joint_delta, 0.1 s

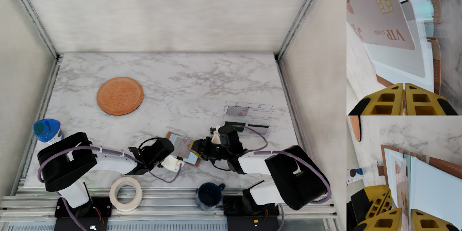R joints 27 79 12 26 -34 64, 216 -96 34, 33 77 -55, -22 -50 -84, 8. L joints -61 96 37 9 -22 70, 226 3 18, 59 -36 -72, -59 41 -69, 0. Camera -164 -6 944, 51 -2 -86, -1 -100 1

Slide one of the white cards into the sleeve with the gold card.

R541456603240570470505 L498506501486510502501
